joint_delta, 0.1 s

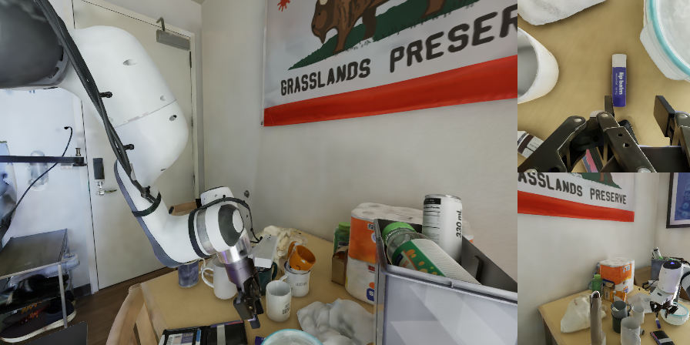R joints -39 24 31 -131 -67 152 -83, 551 -84 85, 20 -28 -94, -78 -63 2, 42. Camera 247 -464 517, 62 78 -12, 78 -62 1

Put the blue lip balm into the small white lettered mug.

R513520496513485508523501
